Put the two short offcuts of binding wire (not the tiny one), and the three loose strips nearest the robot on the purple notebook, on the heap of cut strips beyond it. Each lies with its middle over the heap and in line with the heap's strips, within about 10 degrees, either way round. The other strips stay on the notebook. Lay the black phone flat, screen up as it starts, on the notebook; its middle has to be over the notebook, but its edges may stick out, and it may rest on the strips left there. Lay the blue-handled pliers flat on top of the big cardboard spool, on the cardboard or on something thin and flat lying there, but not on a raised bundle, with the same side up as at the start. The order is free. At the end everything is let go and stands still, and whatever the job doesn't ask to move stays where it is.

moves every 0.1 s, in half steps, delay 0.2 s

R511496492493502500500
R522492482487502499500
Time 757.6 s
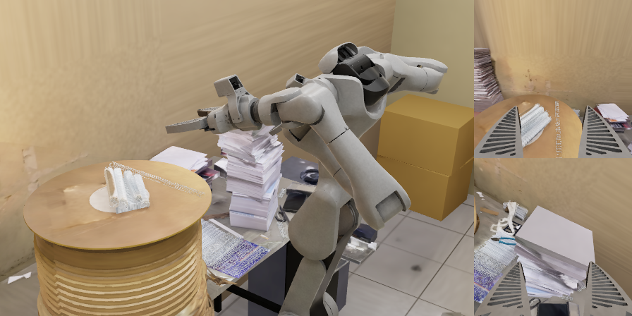C526 R531709765436565541522464591119e658672750 L464656633423532554557498582119e591670561

R543492460473504500487
R560492443460508499487e555470453
R549514421456506500479e557474442
R536546396452500498484
R500562400466492500489
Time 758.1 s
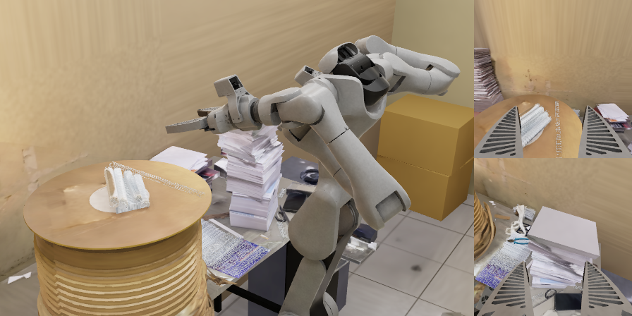C526 R541708753437573525525488596096e663672743 L464656633423532554557498582119e591670561

R470578409480488502500
R445574426492486506495
R435572436497484507500
R431570444502482506495e469516532
R428568453505482507500e463500555
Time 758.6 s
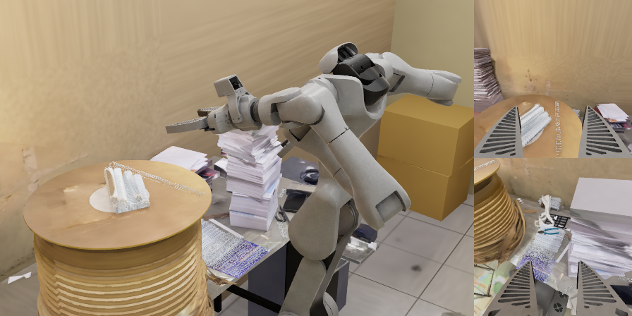C526 R533728731435576505515506599082e663679738 L464656633423532554557498582119e591670561

R427572456506482505500
R425570463509482506500
R416566479515480507495
R405562491519476506495e401586526
R382566500525470507490e383628490
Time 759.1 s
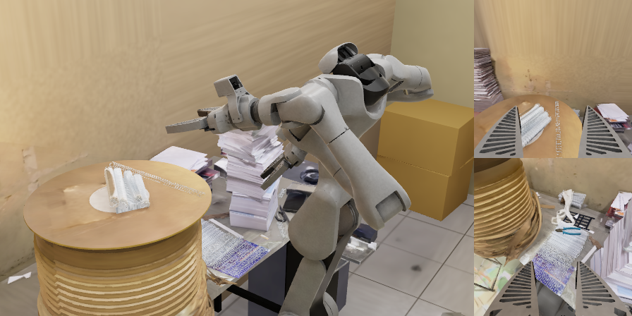C526 R519749715433574495499505600076e649685749 L464656633423532554557498582119e591670561

R364568491523464505492e362628482
R360560499526460501500e343590503
R368552510528460498500
R386542522528462495500
R396532527526462491500
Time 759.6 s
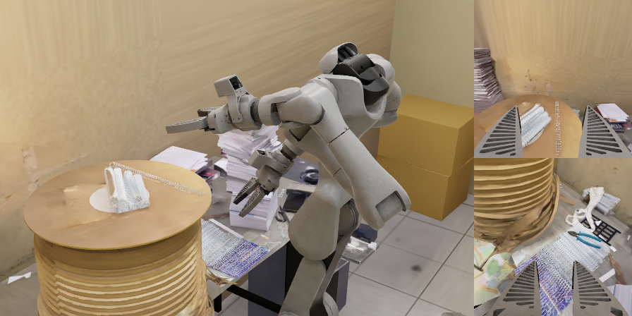C526 R495772711439578489466487593066e620701752 L464656633423532554557498582119e591670561

R397530538530456486500
R389530551534452486500
R381516567538450485500
R379508568539446482500
R382498572541446481500
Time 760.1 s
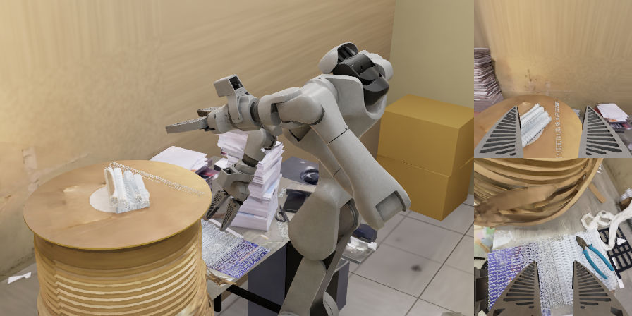C526 R476788718460591488428477565066e582694759 L464656633423532554557498582119e591670561

R388492570538446481500
R407490556532454482500
R424488544527462486500
R451494528519472489500
R466496514513480494500
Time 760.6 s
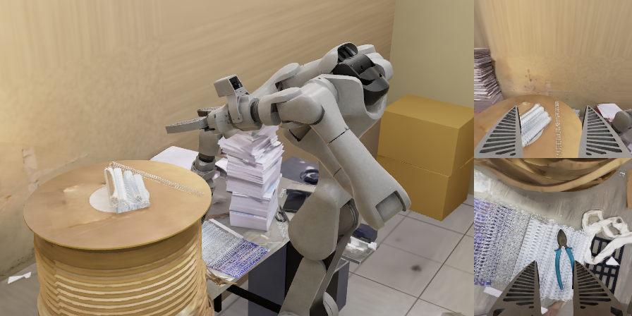C526 R456791734481598503404481522066e550678754 L464656633423532554557498582119e591670561

R483498507508490497500
R494498502
hold
R501498504
R501498504
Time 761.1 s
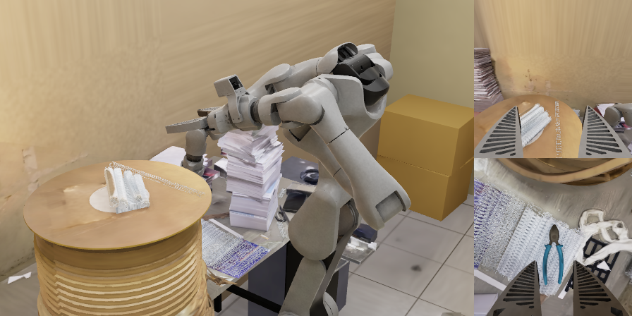C526 R452791735484598507402483513066e543676747 L464656633423532554557498582119e591670561

R501500504
hold
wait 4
R498512501497502500494
R498524501494504499494
R501544494493504497500
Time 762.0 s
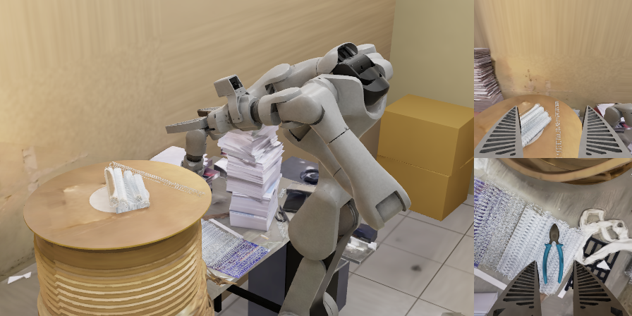C526 R452791737484598508402483513063e543677746 L464656633423532554557498582119e591670561

R497556490492506499500
R498546484493504500500
R498532484
R496522488
R495518489
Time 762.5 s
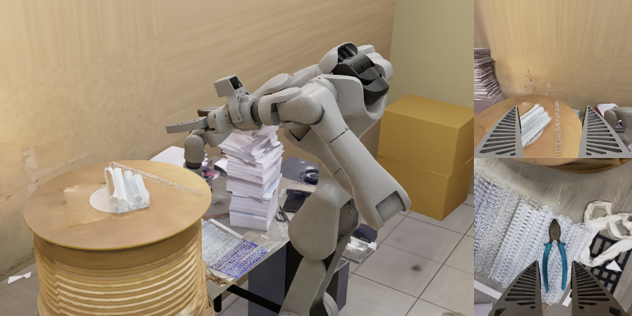C526 R452801738485599505403484517060e543682739 L464656633423532554557498582119e591670561

R496512488
R498506487
R497502490
R497502492
R497502492
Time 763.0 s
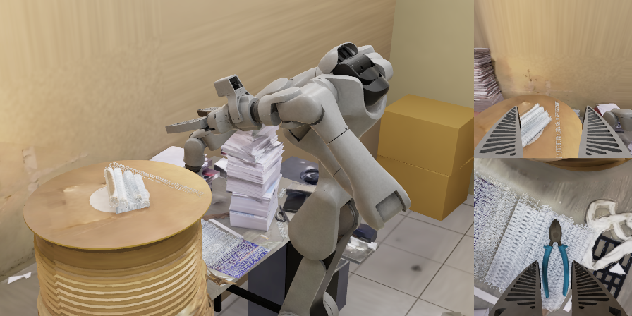C526 R452803738485599505403484517060e543684736 L464656633423532554557498582119e591670561

R497502490
R498500494
R499500496
hold
hold
hold
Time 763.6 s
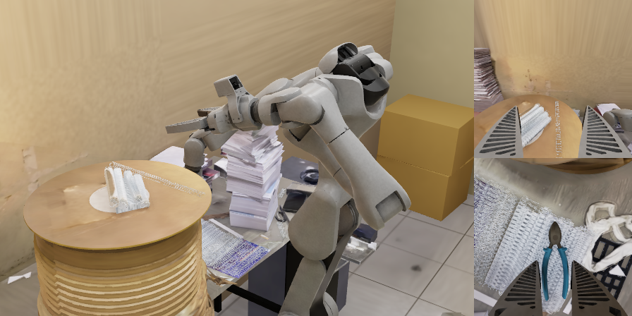C526 R451803737485599504403484517060e543684736 L464656633423532554557498582119e591670561

hold
R500500500500500500494
R500500500500500500494
R500500500500500500488
R500500500500500500488
R500500500500500500488
R500500500500500500488
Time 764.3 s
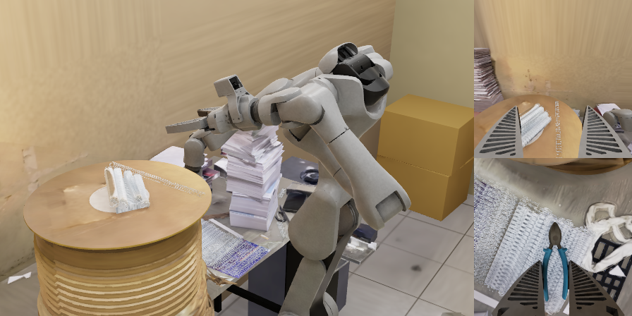C526 R451803736485599504403484517048e543684736 L464656633423532554557498582119e591670561

R500500500500500500494
R500500500500500500494
R503488500500500500494
R504474499500500500504
R502460503
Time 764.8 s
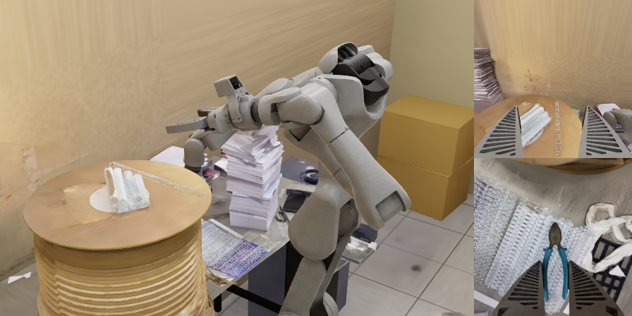C526 R452803736485599504403484516047e543684737 L464656633423532554557498582119e591670561

R503454505
R502470503
R499486506
R500494500
R499496498
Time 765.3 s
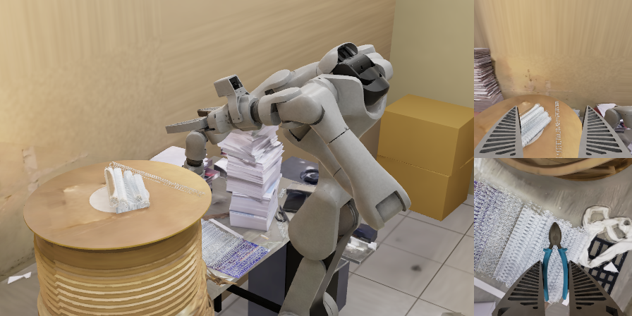C526 R452797736484599504403484516047e544680744 L464656633423532554557498582119e591670561

hold
hold
hold
hold
hold
hold
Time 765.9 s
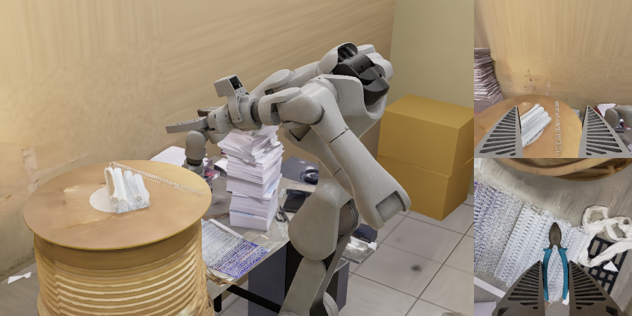C526 R452796736485599504403484517047e544678746 L464656633423532554557498582119e591670561

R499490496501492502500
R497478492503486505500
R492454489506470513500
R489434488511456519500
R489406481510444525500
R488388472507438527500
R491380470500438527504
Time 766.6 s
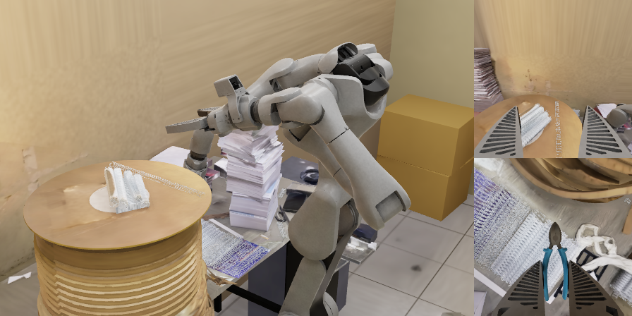C526 R451783728472596501405472485041e549669757 L464656633423532554557498582119e591670561

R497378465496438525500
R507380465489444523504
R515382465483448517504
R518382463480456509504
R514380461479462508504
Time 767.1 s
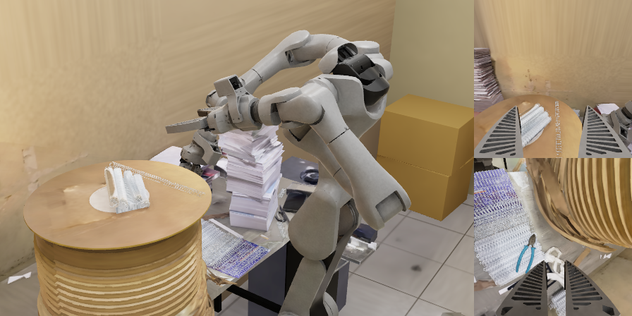C526 R452752716459587473433451444030e558652773 L464656633423532554557498582119e591670561

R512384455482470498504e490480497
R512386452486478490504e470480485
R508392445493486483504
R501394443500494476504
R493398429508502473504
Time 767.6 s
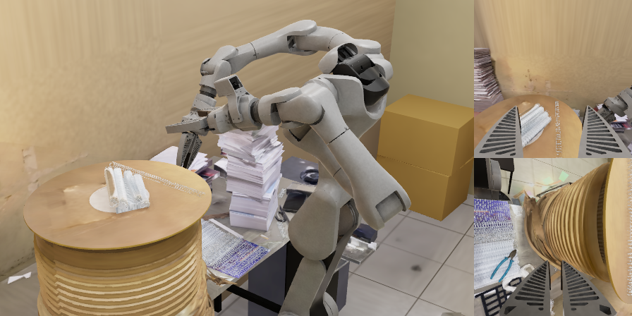C526 R455722704472583452444445438018e556643771 L464656633423532554557498582119e591670561

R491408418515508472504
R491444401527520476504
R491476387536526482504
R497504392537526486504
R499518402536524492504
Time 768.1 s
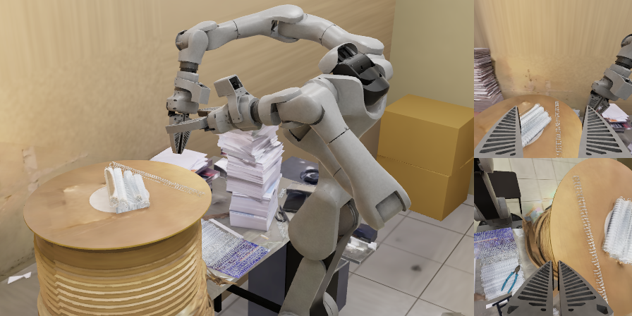C526 R453703682487594468425470441006e539628752 L464656633423532554557498582119e591670561

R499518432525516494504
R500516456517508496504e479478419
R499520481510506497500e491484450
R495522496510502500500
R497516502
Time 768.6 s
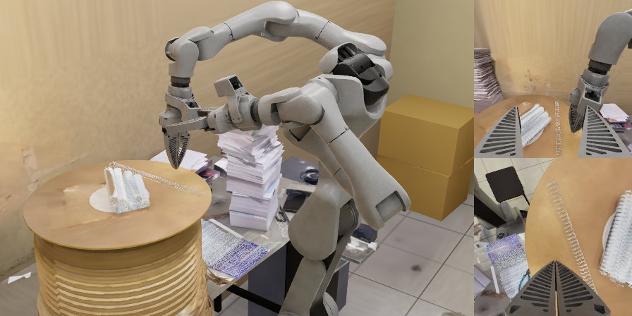C526 R454707666490599489417486446000e529620730 L464656633423532554557498582119e591670561

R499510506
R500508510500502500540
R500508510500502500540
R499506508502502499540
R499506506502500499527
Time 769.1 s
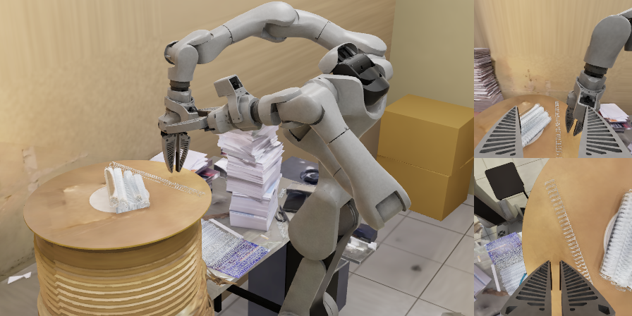C526 R453708665490599490417486446035e528620727 L464656633423532554557498582119e591670561

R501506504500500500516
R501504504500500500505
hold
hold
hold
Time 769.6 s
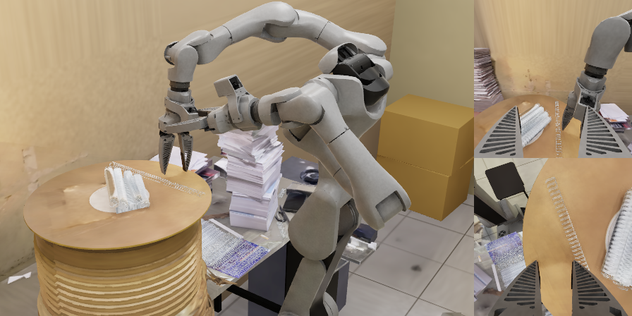C526 R453709666490599490416487447061e529619729 L464656633423532554557498582119e591670561

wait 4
R500484503497500502500
R501468504493500505500
R501458512492500506500
R503458518492500506500
R508478543492500503500
R514494561e534470559
R520510594e543474570
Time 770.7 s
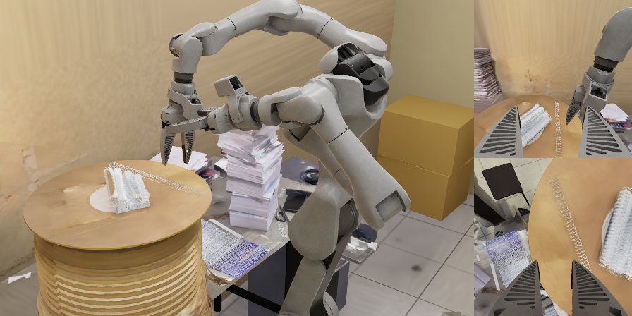C526 R455703672487598485417481447061e533616737 L464656633423532554557498582119e591670561

R523512609
R515538612
R511558605
R506584584
R500600569497500502500
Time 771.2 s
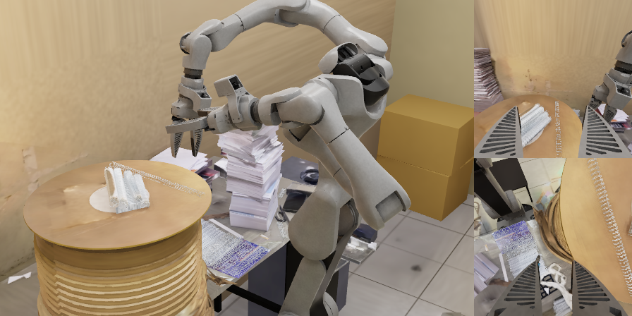C526 R459713698487598485417481447061e541616753 L464656633423532554557498582119e591670561

R495612552
R492618545500498500500
R488622535501500502500
R488624528e491592501
R490626527503506500500e491596494
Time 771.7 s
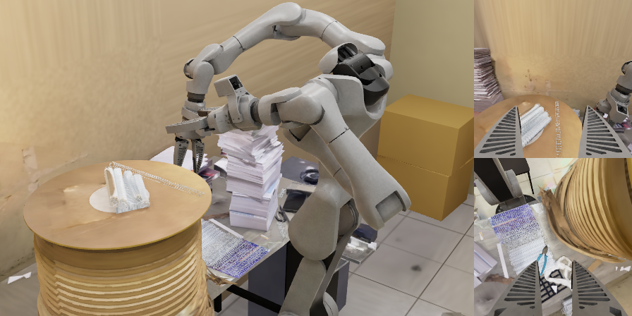C526 R457741714485598486418479447061e543631760 L464656633423532554557498582119e591670561

R489628523506510501500
R487626524510518500500
R488628528513524501500
R489616523518528502500
R492606520520532501500
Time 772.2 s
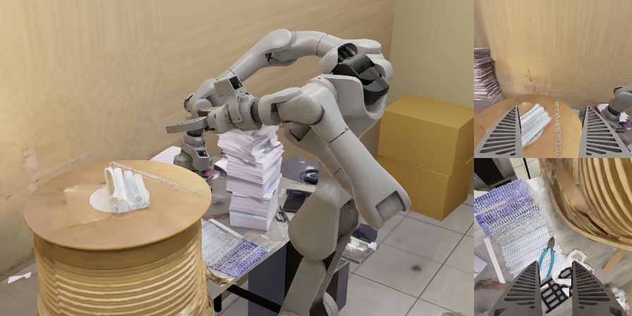C526 R453773723482598495412482457061e540651755 L464656633423532554557498582119e591670561

R494576509516528501500e490572448
R498554501510522500500e496558456
R499526496504512499500
R500508493
R498498497
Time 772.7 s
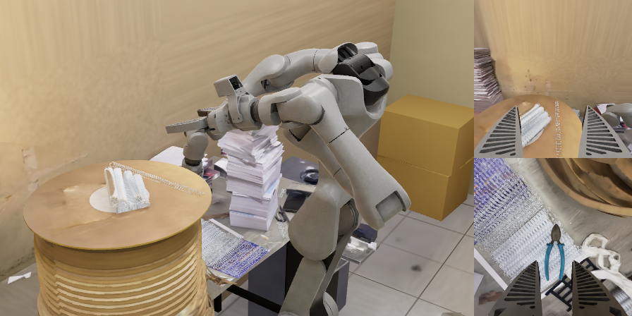C526 R451790728483598512404486474061e537666745 L464656633423532554557498582119e591670561

R498496497
R498496497
R498498497
hold
hold
hold
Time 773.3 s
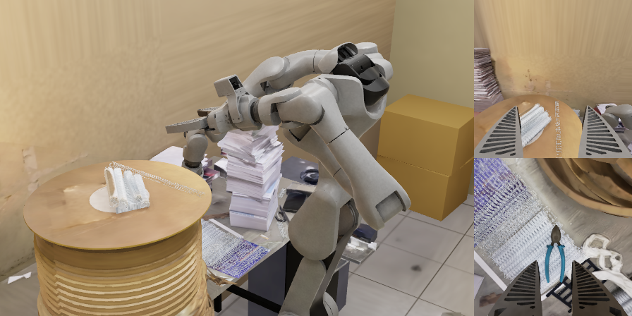C526 R451790727483598512404486474061e537668742 L464656633423532554557498582119e591670561

hold
R497512502
R495524503500502497500
R493542505502504496500
R492556503
R499550498
R504538499
R504524502e509534464
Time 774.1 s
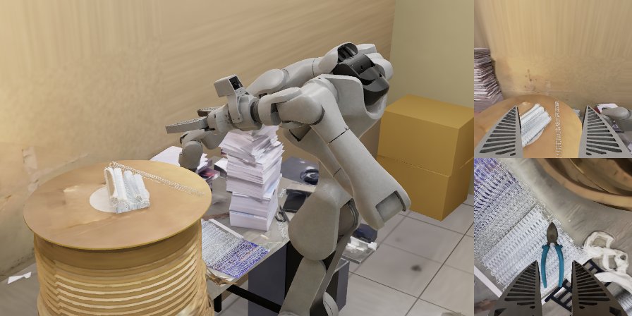C526 R448799728484598513403487477061e537676734 L464656633423532554557498582119e591670561

R504516502e508528473
R510516500
R506512501
R500506500e499508478
Re498504484
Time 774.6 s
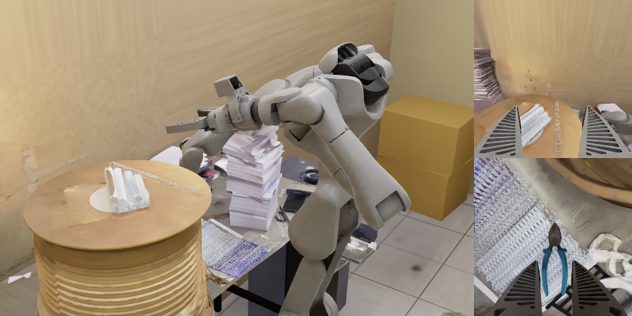C526 R449802729485598513403488477061e539682729 L464656633423532554557498582119e591670561

R503504498
hold
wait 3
R503502500499500498492e499504488
R500502500499502498492e499504488
R499500498500500500484
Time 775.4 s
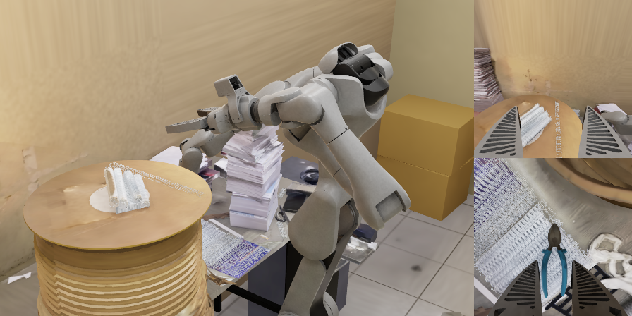C526 R449803729485598513403488477058e539683728 L464656633423532554557498582119e591670561

R492494496501498502484
R495494506500502500484
R496496508500502500492
R502502496500500500492
R505498497500500500492
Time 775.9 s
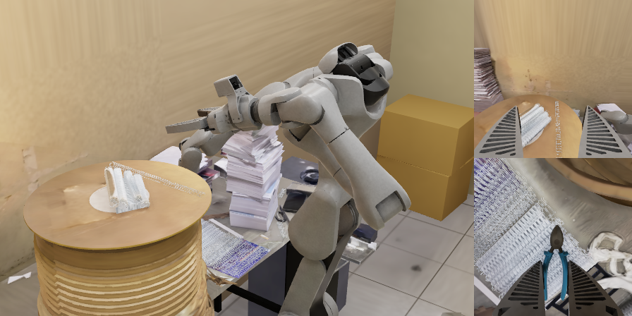C526 R448802730485598513403488477046e539683727 L464656633423532554557498582119e591670561

R500488503
R501474504e500484534
R504466502e500478542
R504470509
R500470507
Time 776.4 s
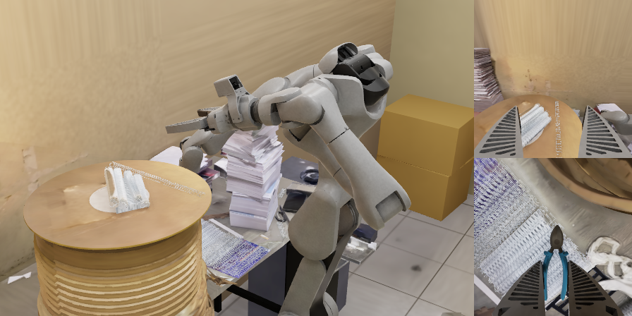C526 R450799727485598512403489477046e538680732 L464656633423532554557498582119e591670561

R498480504
R498490504
hold
hold
hold
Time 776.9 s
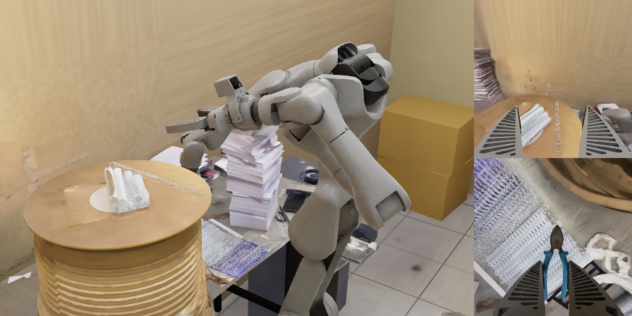C526 R450796728485598513404488476046e539676738 L464656633423532554557498582119e591670561

R495486496498492501490
R490474490498484504490
R483440483495464511490
R476414480494446516490
R480386485493442515490
R484370482489444513490
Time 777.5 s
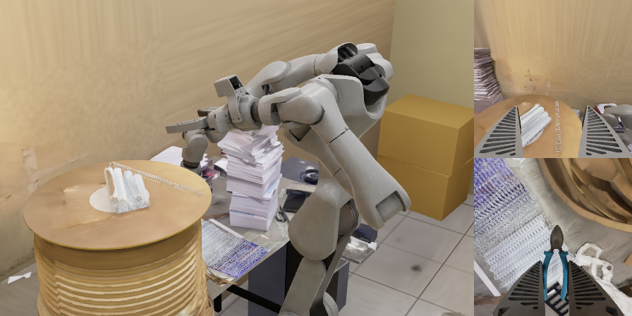C526 R447785722477597504413481455046e540667747 L464656633423532554557498582119e591670561

R488362484487456509490
R497360485486466505490
R506360484484478499490
R514364482483486490490e508462514
R513366481485492489490e501470504
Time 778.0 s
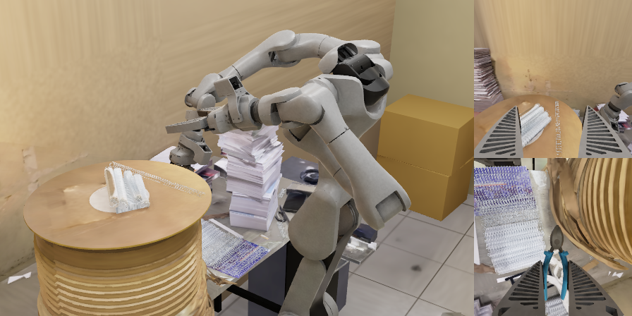C526 R447752715474595482435469430046e543648761 L464656633423532554557498582119e591670561

R520376476486494490490
R515376462490496493490
R507376451491498494490
R501388428499502498490
R496400415504504502490
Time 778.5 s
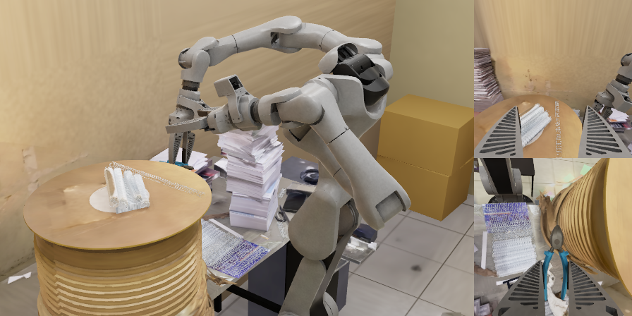C526 R451719706484594470435467431046e542637760 L464656633423532554557498582119e591670561

R492424393511508502490
R487446382518510502490
R487484382523510501490e451438393
R488514390526510499490e450456374
R488522428522506499490
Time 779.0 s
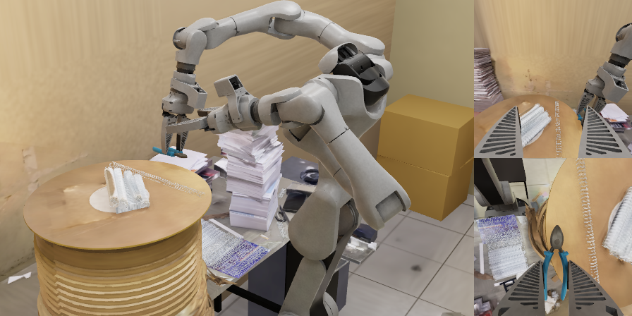C526 R449703680481596481430473434046e535624747 L464656633423532554557498582119e591670561

R496522449514502500490
R499526481509502499490
R501528494506502498490
R500520503e498496484
R500512503e500492490
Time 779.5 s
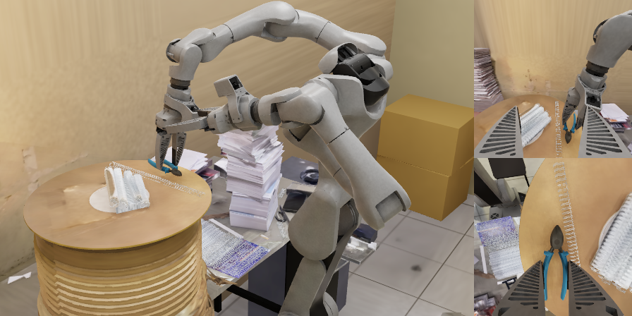C526 R447707668481598493427481434046e529620730 L464656633423532554557498582119e591670561

R497500502500498500518
R498500501500498500518
R500502503502500499512
R500504503
R501504502
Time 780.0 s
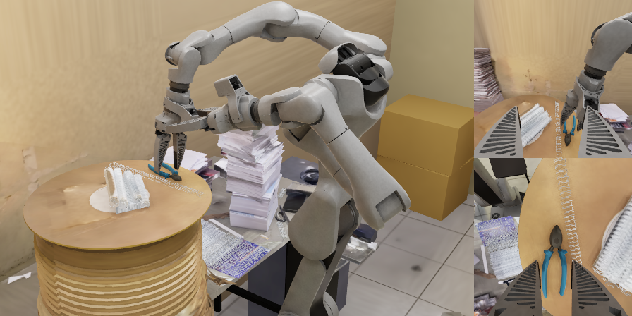C526 R447708669482598494427482434061e528620728 L464656633423532554557498582119e591670561

hold
hold
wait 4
R502484503495500503500
R503466505492500506500
R505458514489506505500
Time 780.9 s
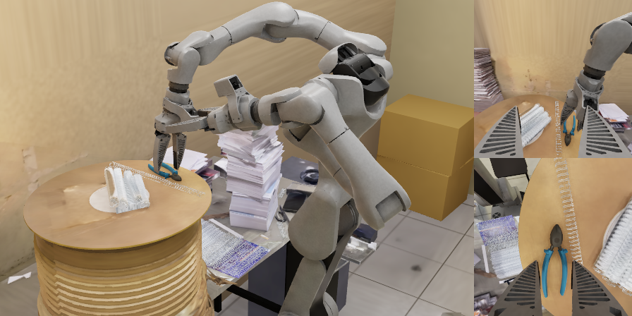C526 R448709669482598493428482433061e529619730 L464656633423532554557498582119e591670561

R512460516486512505500
R533484536483528500500
R553502551479540495500e551468582
R571520570476552490500e565478599
R583528583475562489500
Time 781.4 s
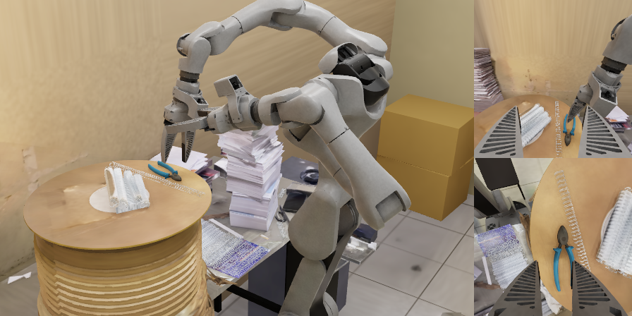C526 R456705675481597483417475450061e537614745 L464656633423532554557498582119e591670561

R586552574479564491492
R583572559484562492492
R580596534491556491484e524570551
R573610517498550494484e498596531
R570620505503540493484
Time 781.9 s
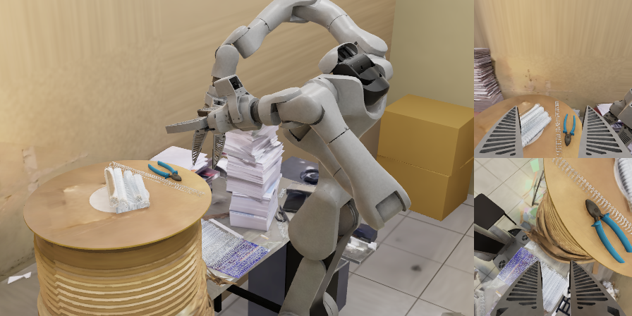C526 R477720689477595478403478506046e550619763 L464656633423532554557498582119e591670561

R566624503505532494484
R559622500507528495488
R559624500508524494500
R556624502508520494500
R555628505509520496500
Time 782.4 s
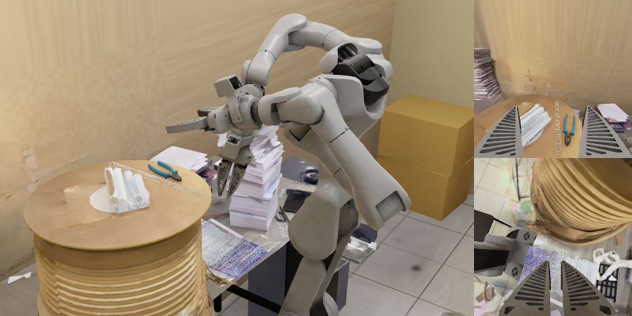C526 R491750691475596490409480535021e547644764 L464656633423532554557498582119e591670561

R553626506511518495500e492576471
R552624505511516495500e494570467
R540618504510516497500
R548622502509516496500
R547612501508516497500
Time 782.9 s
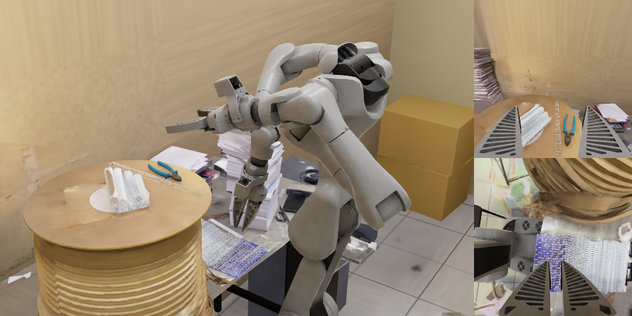C526 R504782696478597505415478548021e545665757 L464656633423532554557498582119e591670561

R543600499507514495500
R529570496505508497500
R517546496502504499500
R503534498
R500532500
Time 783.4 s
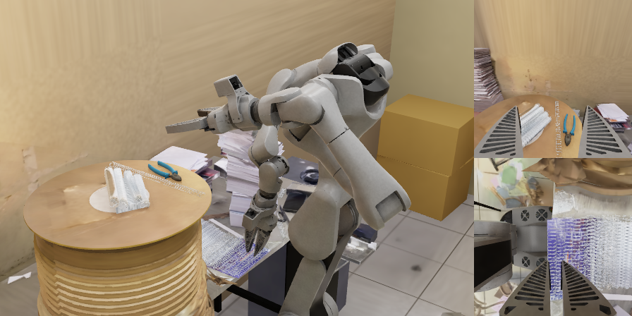C526 R513804697482598512420478555021e548680750 L464656633423532554557498582119e591670561

R499518498
R498506497
R496502498
R494500499
R494500499
